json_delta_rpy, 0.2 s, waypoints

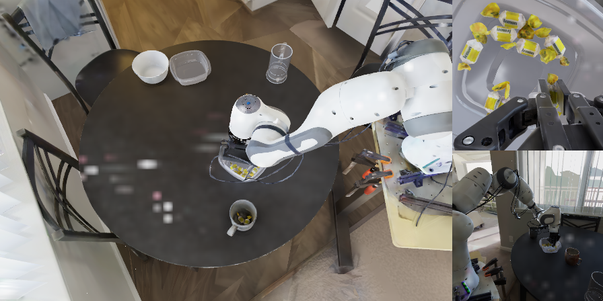R 686 48 31, 8 0 -100, 99 -9 8, 14. Camera 680 552 1053, 4 -46 -89, -100 -7 -1

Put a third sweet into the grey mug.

{"arm": {"position": {"x": -4.3, "y": -6.3, "z": 71.6}, "rotation": {"roll": -0.3, "pitch": 2.3, "yaw": 0.1}, "grip": 0.00}}
